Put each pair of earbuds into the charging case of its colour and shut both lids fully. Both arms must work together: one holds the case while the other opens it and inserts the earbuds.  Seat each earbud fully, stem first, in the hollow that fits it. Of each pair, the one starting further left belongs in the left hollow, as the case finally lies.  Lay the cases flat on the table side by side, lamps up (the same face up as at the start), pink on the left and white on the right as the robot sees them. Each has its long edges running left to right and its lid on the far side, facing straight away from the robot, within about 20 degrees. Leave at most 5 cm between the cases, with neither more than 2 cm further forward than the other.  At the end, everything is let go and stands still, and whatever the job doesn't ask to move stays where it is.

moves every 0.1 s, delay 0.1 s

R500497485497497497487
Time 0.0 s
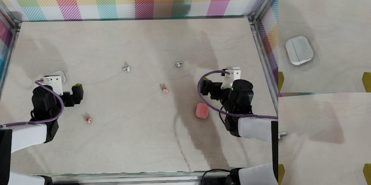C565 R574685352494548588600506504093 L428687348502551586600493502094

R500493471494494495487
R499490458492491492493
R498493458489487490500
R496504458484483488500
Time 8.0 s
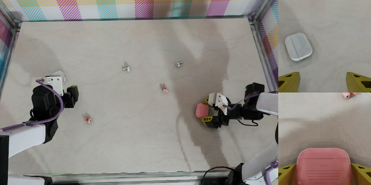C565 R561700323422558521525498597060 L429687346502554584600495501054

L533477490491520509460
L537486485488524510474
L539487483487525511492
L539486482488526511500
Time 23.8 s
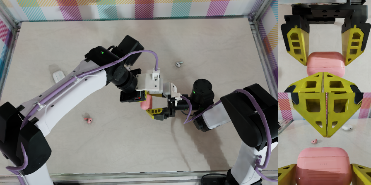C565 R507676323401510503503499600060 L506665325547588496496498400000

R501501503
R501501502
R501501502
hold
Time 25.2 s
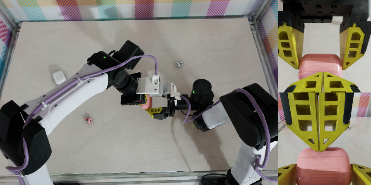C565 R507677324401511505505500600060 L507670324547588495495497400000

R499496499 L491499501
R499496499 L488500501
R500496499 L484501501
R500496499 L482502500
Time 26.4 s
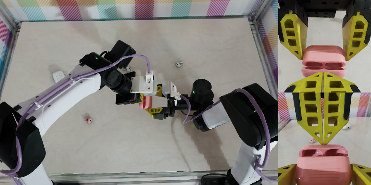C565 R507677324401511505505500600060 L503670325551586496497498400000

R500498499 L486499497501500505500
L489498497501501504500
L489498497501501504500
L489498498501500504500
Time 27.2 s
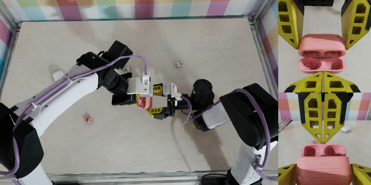C565 R506675323401509505504497600060 L499671324547588496496497400000

R500503501 L500496501
R500503501 L501495502
R500503501 L501495503
R500503501 L501497502
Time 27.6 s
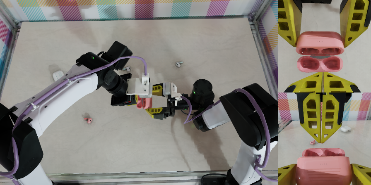C565 R506675323401509505504496600060 L499671324546589496496497400000

R500503501 L501498502
R500503501 L501499502
R500503501 L501499502
R500503501 L501499502
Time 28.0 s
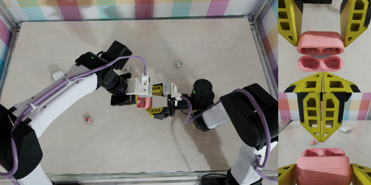C565 R506675323401509504504497600060 L498671324546589496496497400000

R500502501 L501499502
L502499501
L502499501
L501499501
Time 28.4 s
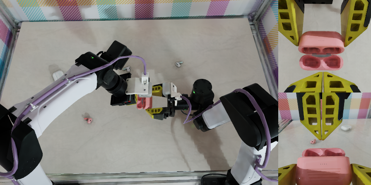C565 R506676323401510504504498600060 L498671324546589496496497400000

L501499501
hold
L491489497
L480478493
L482479493
L494485480502498502540
L510496466502496504540
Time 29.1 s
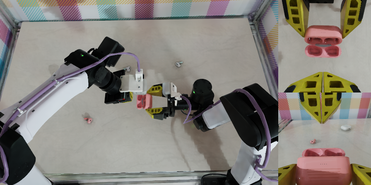C565 R506676323401510505504499600060 L495666325547588499498500400000

L513504465501495505525
R515500496500502499490 L517510478501490504500
R529500493500504499490 L518514499504484502500
R540502489500505498490 L519518508505480501500
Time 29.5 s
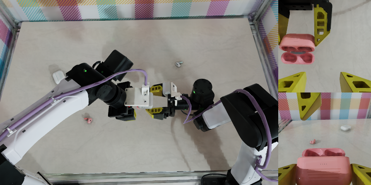C565 R508675323401510506506498600060 L498664314544590502499502400039

R546506485499506498490 L521518510506479500500
R544507481499504498490 L524514512507479497500
R542508478500503499490 L523513515507479496500
R542507478500504499490 L522513517507478495500
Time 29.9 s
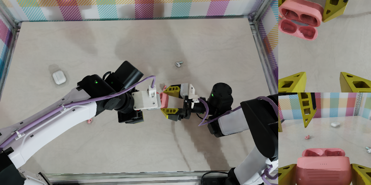C565 R522674323402511517517498598060 L503669314542590512516506401039

R542507477500505500490 L522514517507478494500
R541507477500506500490 L522516516506479493500
R540506477500507501490 L523517517506479492500
R540507476499509501490 L523518518506479492500
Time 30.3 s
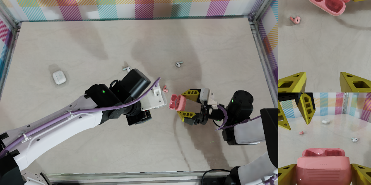C565 R535674321405511528528497596060 L507670316543588523531510405039

R536506476499508502490 L523520518505480492500
R520506480499503502490 L524524519505478491500
R506507483498498502490 L525527521504475489500
R497507485498495502490 L526528524505474487500
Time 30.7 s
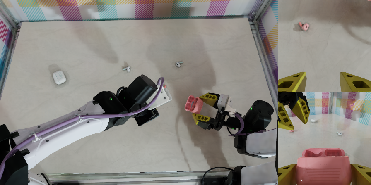C565 R549674318410511543543496590060 L512673320544583534547512412039

R496507486498495502490 L526527526505473485500
R496507487498496502490 L525526531505472484500
R496507487498496501490 L524524534505473484500
R497506490499497501490 L519519528505479487500
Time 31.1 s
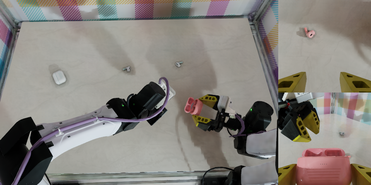C565 R548674317409510541541497591060 L518680325543577546566508425039

R499502495 L515514527505483489500
R500502497 L514509527505486490500
L513510527505487492500
L512510526504489493500
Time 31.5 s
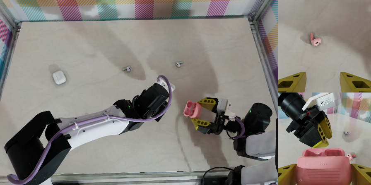C565 R548675314408510538538499592060 L521685332541573555578503437039

L510507524504490493500
L508505523504491494500
L507505522504491494500
L508507521504491495500
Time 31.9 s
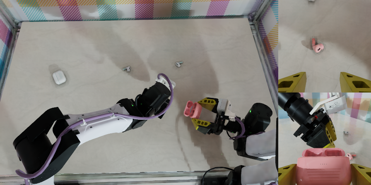C565 R548675314408510538538499592060 L523687336541571558581501441039

L507508520504492496500
L507508520504492496500
L506507518503493496500
L505505515503494496500
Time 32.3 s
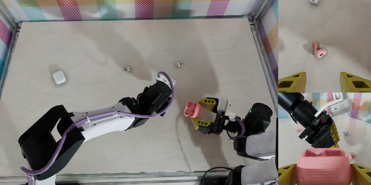C565 R548675314408510538538498592060 L523688338540570560583500444039

L505505513503495497500
L505505512503495497500
L505505511503495497500
L505505511503495498500
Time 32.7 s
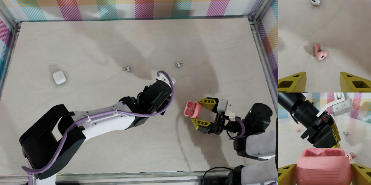C565 R548675314408510538538498592060 L524688339540569560584500445039

L503505509503496498500
L502502506502497499500
L501499503
L501499502
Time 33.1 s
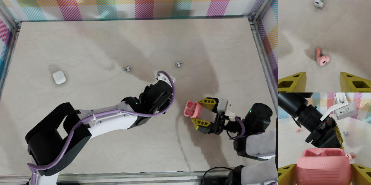C565 R548675314408510538538498592060 L524689342538567563586500448039

hold
hold
L500502498
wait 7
L502508504500502500500
L504513509
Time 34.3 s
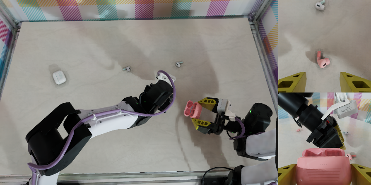C565 R548675314408510538538498592060 L525689342538567564586500449039

L505514510500503500500
L506511510500503499500
L507506509501504498500
L510503508501504497500
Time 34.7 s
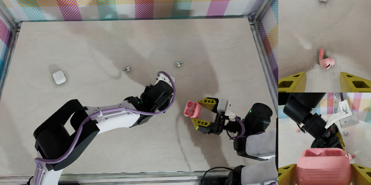C565 R548675314408510538538498592060 L524695344536568564587501450039

L510504507501504498500
L508503505501504498500
L508503505501504498500
L507503505501504498500
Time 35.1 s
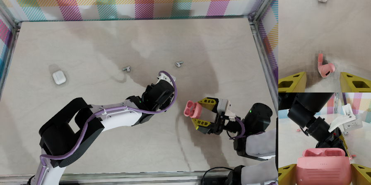C565 R548675314408510538538498592060 L526697346536568564587500450039

L508504506501504498500
L507502504500504498500
L506500503500504498500
L505498502500504498500
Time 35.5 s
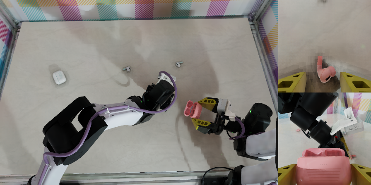C565 R548675314408510538538498592060 L526699347536568564587500450039

L505498502501504499500
L505498501501504499500
L505498501500504499500
L504498501500503499500
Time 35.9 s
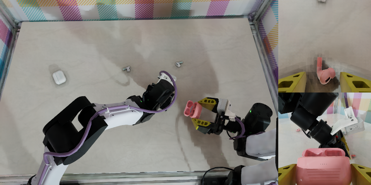C565 R548675314408510538538498592060 L527698348537567564586500449039

L502499501
hold
hold
hold
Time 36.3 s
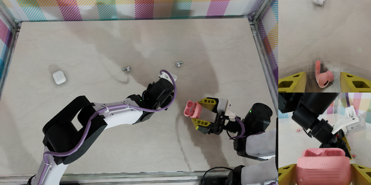C565 R548675314408510538538498592060 L527698348539567563585500448039

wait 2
L499502499
L499503499
L499503499
L499503499
L499502499500500500494
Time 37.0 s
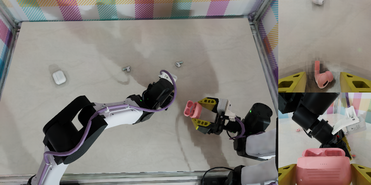C565 R548675314408510538538498592060 L528698348539567563585500447039

L499502499500500500494
L499502499500500500488
L499503499500500500488
L498503498499500501488
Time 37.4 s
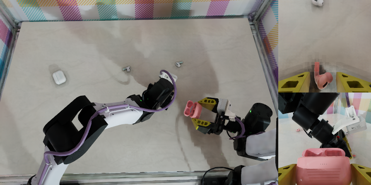C565 R548675314408510538538498592060 L528698348540566564585499447027

L498504498499500501488
L498504498499500501489
L498504498499500501490
L498504498499500501494
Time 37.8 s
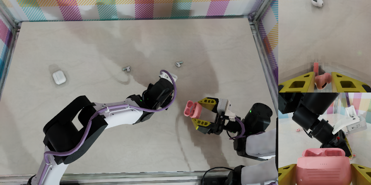C565 R548675314408510538538498592060 L528698348540566564585499447019

L498504498499500501494
L498504498499500501494
L498504498499500501504
L498504498
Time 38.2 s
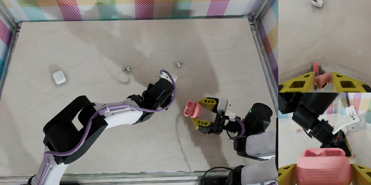C565 R548675314408510538538498592060 L528698349540566564585499447019

L498503498
L498503498
L498503498
L498503498
L498503498
L498503498
L498503498
L498503498499500501514
L498503498499500501510
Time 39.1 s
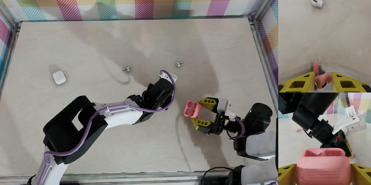C565 R548675314408510538538498592060 L528698349540566564585499447019

L498502499499500501506
L503495502
L503496502
L502496502
L502495501
L501495500
L501495500
L501495500
L501495500501500499494
L501495500501500499494
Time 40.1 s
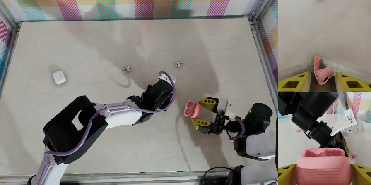C565 R548675314408510538538498592060 L527699347539567563585500447028

L501495500501500499488
L501495500501500499488
L500495500501500499489
L500496501501500499494
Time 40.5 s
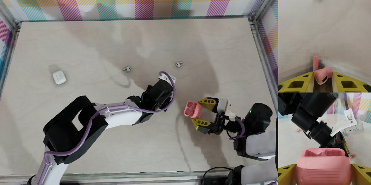C565 R548675314408510538538498592060 L527699347539567563585499447021

L500496501501500499494
L500496500501500499494
L501496500501500499504
L501496500
